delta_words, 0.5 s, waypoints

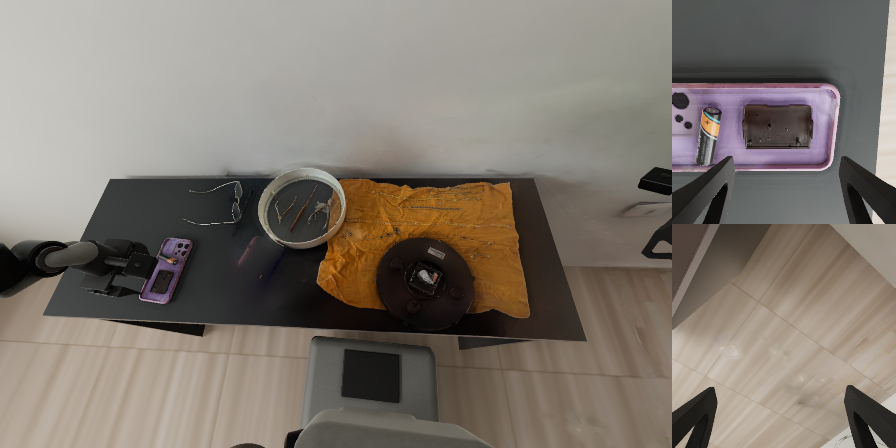R 566 517 202, 0 100 -1, 82 1 57, 79. L -473 573 171, 13 99 -4, -15 -2 -99, 64. Base. Camera 631, -7 89 45, 100 7 0

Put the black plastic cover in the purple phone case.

R right 0 open 2 L left 29 up 55 near 5 tipaway 3 cw 1 tipleft 5 open 17 B500500500
